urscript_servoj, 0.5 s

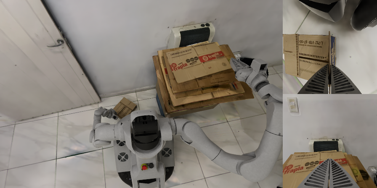R joints -143 -40 136 -114 102 -57 28, 336 -542 1042, 94 5 -35, 6 -100 0, 0. L joints 52 23 4 -65 90 -41 -36, 390 281 134, 23 -20 -95, -74 60 -31, 4. Camera -195 30 1735, 46 -3 -89, -8 -100 -1
servoj([-2.4962, -0.7027, 2.3801, -1.9931, 1.7852, -0.9962, 0.4803]) # right
rq_move(255) # right
servoj([0.9022, 0.4000, 0.0662, -1.1339, 1.5663, -0.7184, -0.6347]) # left
rq_move(247) # left

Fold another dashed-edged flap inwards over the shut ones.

servoj([0.8992, 0.3975, 0.0678, -1.1324, 1.5679, -0.7201, -0.6353]) # left
rq_move(255) # left
